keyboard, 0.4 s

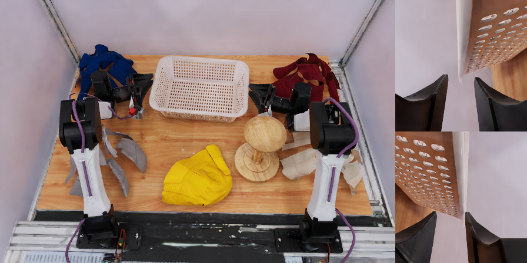R 183 859 680, -93 7 36, -5 -100 5, 37. L -193 846 725, 95 5 32, -5 100 -1, 34. Camera 951, -2 86 51, 100 2 0

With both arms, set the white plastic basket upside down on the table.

R> a1 x1 L> x1
